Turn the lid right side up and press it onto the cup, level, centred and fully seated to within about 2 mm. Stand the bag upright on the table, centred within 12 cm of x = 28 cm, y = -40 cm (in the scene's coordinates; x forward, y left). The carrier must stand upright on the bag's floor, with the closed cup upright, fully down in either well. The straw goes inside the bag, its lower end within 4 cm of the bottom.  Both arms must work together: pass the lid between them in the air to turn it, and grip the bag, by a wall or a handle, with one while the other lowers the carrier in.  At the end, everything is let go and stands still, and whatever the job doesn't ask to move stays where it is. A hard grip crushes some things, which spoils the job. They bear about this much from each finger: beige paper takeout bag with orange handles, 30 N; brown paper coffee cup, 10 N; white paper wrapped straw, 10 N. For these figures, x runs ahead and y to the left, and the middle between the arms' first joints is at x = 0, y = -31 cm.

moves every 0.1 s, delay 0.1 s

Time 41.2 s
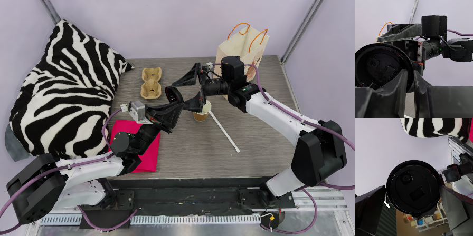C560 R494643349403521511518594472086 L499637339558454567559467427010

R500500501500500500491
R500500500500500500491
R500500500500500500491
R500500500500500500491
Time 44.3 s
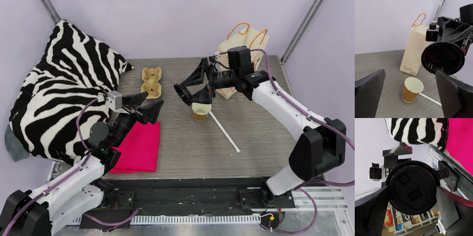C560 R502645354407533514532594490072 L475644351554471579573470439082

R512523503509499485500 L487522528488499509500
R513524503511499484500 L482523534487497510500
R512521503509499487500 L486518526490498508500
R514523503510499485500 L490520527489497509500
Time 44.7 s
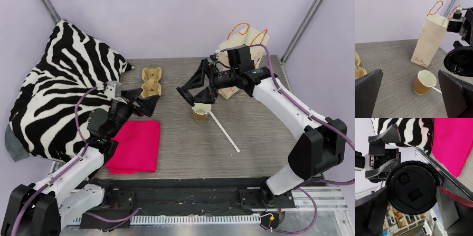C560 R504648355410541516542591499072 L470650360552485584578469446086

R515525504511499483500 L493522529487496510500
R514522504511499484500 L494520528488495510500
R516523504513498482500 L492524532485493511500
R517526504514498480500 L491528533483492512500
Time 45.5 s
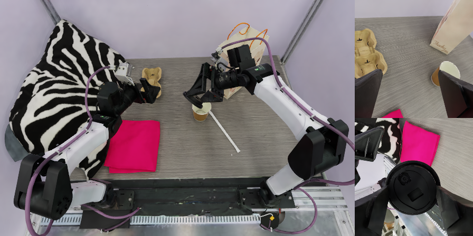C560 R511657358423558526563575519072 L468662376547516587586469459086

R514518500514497482500 L488526530485490512500
R514518499516496481500 L488530529483490513500
R513515497513496483500 L490523526486491511500
R515516496514497482500 L490526528484491512500
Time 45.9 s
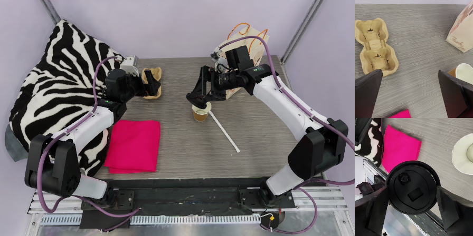C560 R515661361431565533573562529072 L466668386538533587592473470086

R518519496515497480500 L488530526483490513500
R516518494513497483500 L490524523486492512500
R516518497514497482500 L490528525484492513500
R517518500516497481500 L490531523482492514500
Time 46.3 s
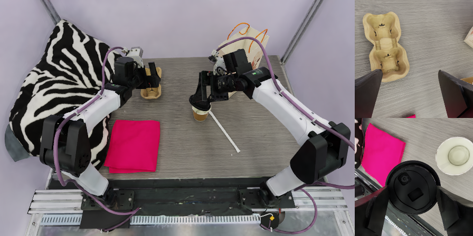C560 R518665361440570539579548537072 L464675396528547584596477481086

R514515501515497484500 L492524521485493512500
R515514502516497483500 L491527521483492513500
R515512504517497483500 L490529516482492513500
R514511503516497484500 L491524518484493512500
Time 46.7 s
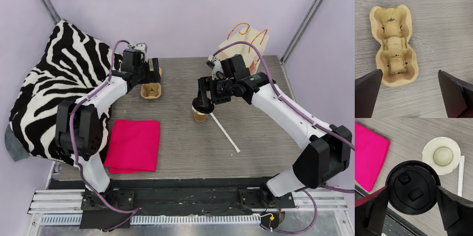C560 R521669361448573545584532544072 L463681405517561577598484490086

R513510503515497485500 L491525513485493511500
R512508503514498487500 L490524506485494510500
R512507503513498488500 L491520505487494509500
R510506502511498490500 L492516504489495508500
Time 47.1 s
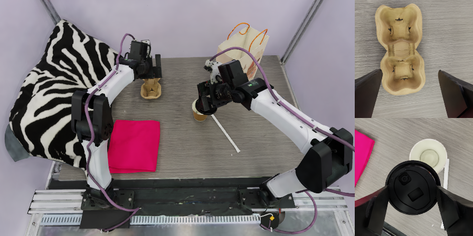C560 R524672362456573552586517549072 L462687412509571570600491497086

R508504502510498491500 L493514501490495507500
R507504501508499492500 L494512499491496506500
R506504500507499493500 L494510500492496506500
R506504499507499493500 L495510500493496505500
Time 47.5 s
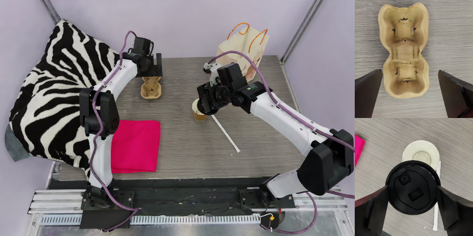C560 R525673363460572556586509551072 L461689415504576565600496499086

R507504499507499493500 L495510501493496505500
R507504498507499493500 L495511500493496505500
R505502498506499495500 L496509497494496504500
R505501498505499496500 L496507495496497503500
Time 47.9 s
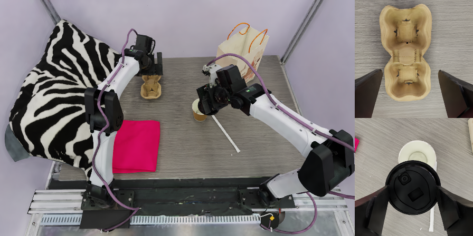C560 R526674363462572559586504551072 L461691417501578562600498501086

R504501498504499497500 L496505493497497503500
R504501497503499497500 L497503495498497502500
R504502497503499497500 L497503495498497502500
R503501497502500497500 L497503495498498502500
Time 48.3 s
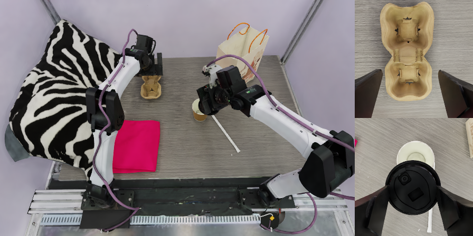C560 R527674363463571560586501552072 L460692417500579561600499502086

R501500498 L498503496498498502500
L498502497
L499501498
hold
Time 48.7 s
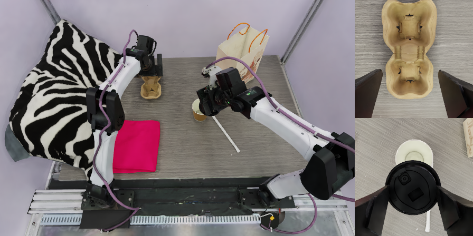C560 R527674363464570561585499552072 L460692415497580560600501503086

hold
hold
hold
hold
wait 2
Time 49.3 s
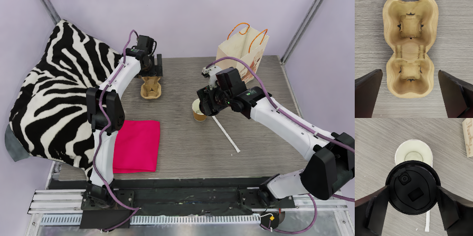C560 R527674363464570561585498552072 L460692415497580560600501504086

hold
hold
hold
hold
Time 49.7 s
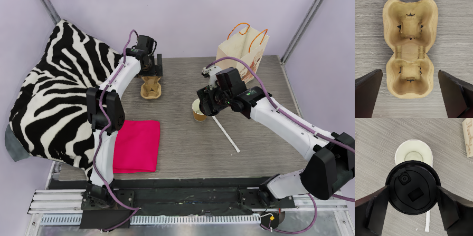C560 R527674363464570561585498552072 L460692415497580560600501504087

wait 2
R498503504 L500506504
R495505509 L499511507501501500500
R489510519501500501500 L498523514503501500500
R484514528 L497531519504501500500
R484511527 L497527517504501500500
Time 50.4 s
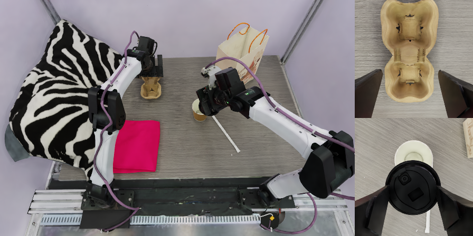C560 R527676364464571561585498552072 L460695417497580560600501504087

R484508528503500502500 L497529512
R485502527505499503500 L496525508
R485501526505499503500 L495520507
R488504521504500503500 L495518506
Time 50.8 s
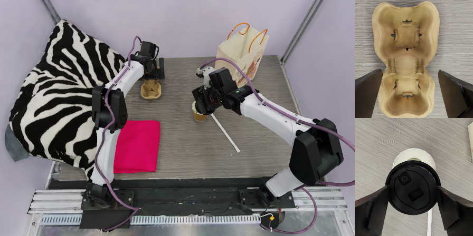C560 R523682369465572560585498552072 L461703420497579561600501504087

R491505516503500502500 L494518504
R493504513503500502500 L494517502
R495507511 L493516501
R496511509 L494515501
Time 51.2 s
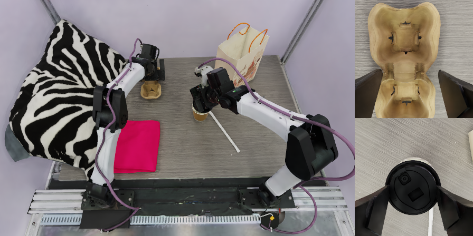C560 R521684373464570562586499552072 L461706421497578562600500504087

R497514506 L493515501
R499517504 L493516501
R499516503 L493516500
R499513503 L493513500
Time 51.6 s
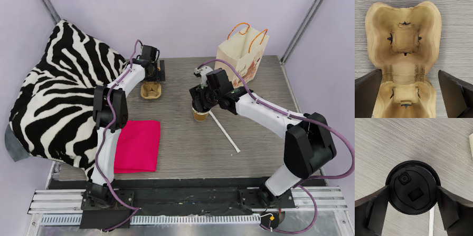C560 R521685374463569563586499552072 L462707421498578563600500504087

R499510504 L493511500
R499508504 L493509500
R499508503 L493509500
R500509503 L493509500
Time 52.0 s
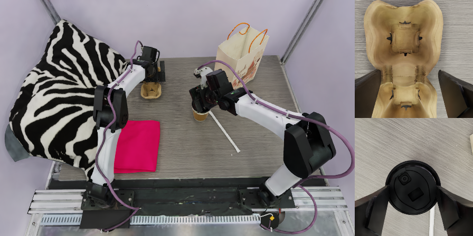C560 R521686374463568563586499552072 L462708421497578563600500503087

R500509502 L493508499
R500508502 L495504500
R500504501 L499502500
hold
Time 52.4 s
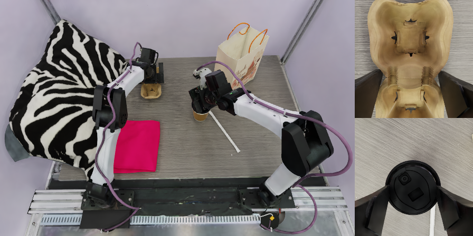C560 R520688374464569562586499552072 L459711421497578562600502503087

L502499500
L502499500
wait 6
R500502500 L501500499500500500495
R500505500 L501499499500500500495
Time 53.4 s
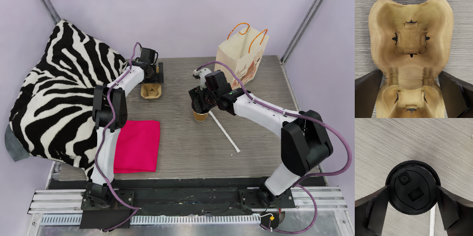C560 R520688374464569562585498552072 L459711421497578562600502503086

R500508500 L500499500500500500491
R500512499 L500499500500500500491
R501514498 L500499500500500500491
R501515498 L500500499500500500491
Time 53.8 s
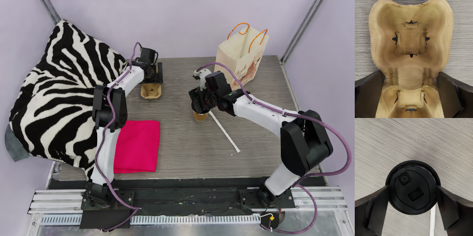C560 R520690374463569562585498552072 L459711422497578563600502503076

R502514497 L500494499500500500491
R502514496 L499489499500500500495
R503513495 L500475498500500500495
R504512494497500499500 L500461498500500500495
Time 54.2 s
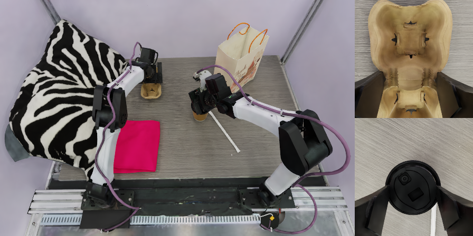C560 R520691375462567564585498552072 L459710422497578562600502503074

R503510495 L506454489500498500506
R503509495 L511451481501497499500
R503509495497500498500 L518462466501495499500
R503509495497500498500 L523467458502493499500
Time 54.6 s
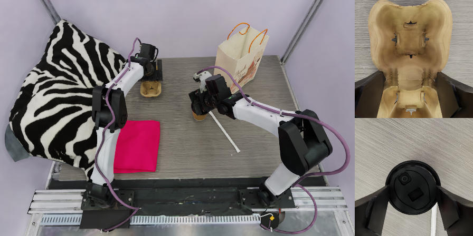C560 R520692375462567564585498552072 L461704419497580561600502503074

R503509495497500498500 L524472456503491499500
R503509495497500498500 L516475473505491499500
R503506495497500498500 L514478477506490498500
R502503496497500498500 L513480476506489498500
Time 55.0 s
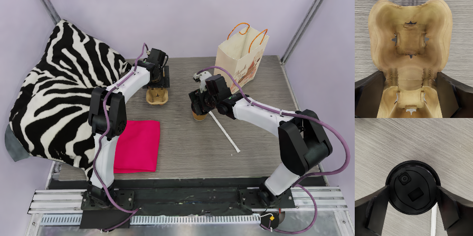C560 R520692375462567564585498552072 L470701405495582558600503505074

R502500496497500498500 L515481468506488499500
R502500497497500498500 L515477475507490499500
R502492497497500498500 L519476475508490498500
R502485498497500498500 L517477474508489498500
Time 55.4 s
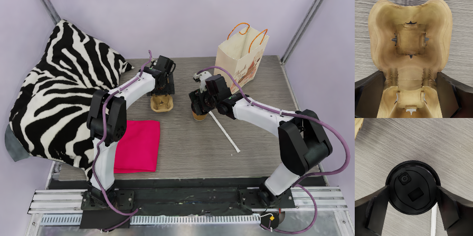C560 R520692375462567564585498552072 L475702395491582557599504510074

R501477499497500498500 L516481468506488498500
R500476501 L512481474506489499500
R498463504 L513484472506489499500
R497452505503500502500 L511489469505489499500
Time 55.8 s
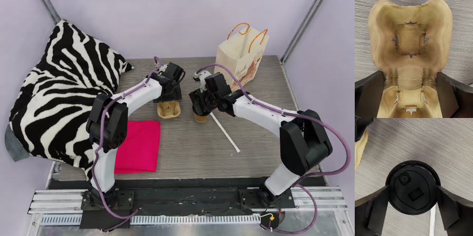C560 R521691373465572560585498552072 L482701386489581558599502516074

R496455506504500502500 L503491475504490500500
R496462506505500503500 L500489485504492500500
R498471504505500503500 L494485497504493500500
R498473504505500503500 L490485501504494501500
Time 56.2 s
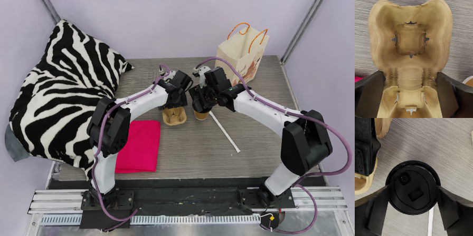C560 R521686373465573559585498552072 L487702378487581558598501520074

R497472505506500504500 L490485501504495501500
R496472506506500504500 L490485501504495501500
R496472506506500504500 L492486501503496501500
R496476506506500503500 L493490500502497501500
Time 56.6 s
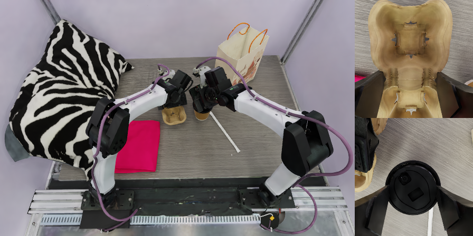C560 R521685373465572559585498552072 L486700379485579559597501523074

R498486503503500502500 L495497499
R500498501 L498502500
R501504500 L499503500
R500505500 L500503500
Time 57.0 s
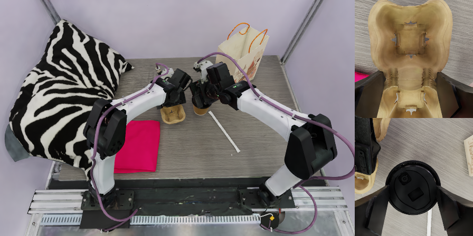C560 R520679374463568563585498552072 L485697379483578560597501525074

R499505500 L500502500
R500505500 L501502500
R500504500 L501502500
R500504500 L501502500
R499504500 L501502500
R499504500 L501502500
R500503501 L501502500
R500503501 L501502500
L501502500
L501502500
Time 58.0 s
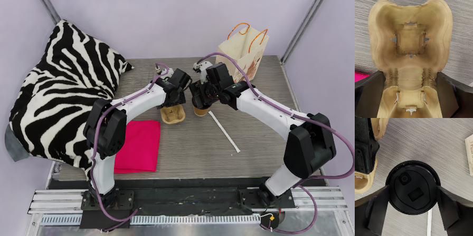C560 R520680374463569562585498552072 L484697379483578560597501525074

L501502500
L501502500
L501502500
R503496501 L502505498
R506494501 L503509496
R513488502 L506518492
R520484502 L509526489499499499500
R522482502501501500500 L509531492
